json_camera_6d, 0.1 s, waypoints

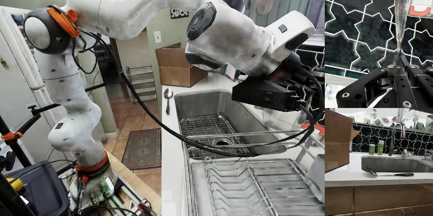R 373 -54 396, 90 31 32, -26 -21 94, 4. Camera 707, -12 -89 -44
{"arm": {"position": [0.373, -0.054, 0.396], "rotation": [-0.356, 0.929, 0.106, -0.261, -0.208, 0.943], "gripper": 0.004}}

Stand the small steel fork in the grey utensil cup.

{"arm": {"position": [0.403, -0.035, 0.349], "rotation": [-0.353, 0.913, 0.205, -0.163, -0.277, 0.947], "gripper": 0.000}}
